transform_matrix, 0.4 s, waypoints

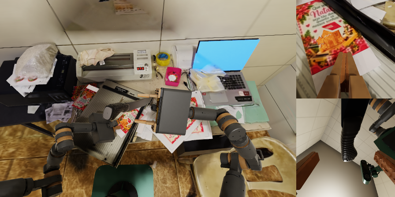R 316 -183 416, 2 98 20, -81 13 -57, 71. L 368 -47 67, 23 -60 -77, -93 -36 0, 0. Camera 137 -203 793, 49 -1 -87, -2 -100 0
right matrix: 0.585 -0.811 0.017 0.316 0.156 0.133 0.979 -0.183 -0.796 -0.570 0.204 0.416; gripper: 0.071
left matrix: 0.273 -0.933 0.233 0.368 -0.718 -0.359 -0.596 -0.047 0.640 -0.005 -0.768 0.067; gripper: 0.000

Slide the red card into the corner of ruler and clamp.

right matrix: 0.587 -0.810 0.013 0.312 0.157 0.129 0.979 -0.181 -0.794 -0.573 0.202 0.415; gripper: 0.072
left matrix: 0.275 -0.933 0.234 0.364 -0.718 -0.361 -0.595 -0.041 0.639 -0.004 -0.769 0.063
